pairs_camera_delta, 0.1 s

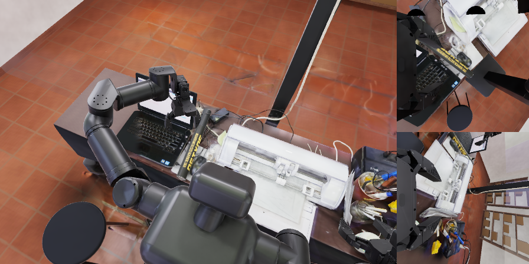R 542 297 829, 2 -37 93, 100 2 -2, 108. L -68 0 1134, 4 75 67, -94 25 -22, 108. Camera 1135, 0 -53 -85

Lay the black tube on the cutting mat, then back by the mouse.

L: position x=+17 y=+28 z=+15 rotation rx=-2.1 ry=+2.6 rz=+14.2
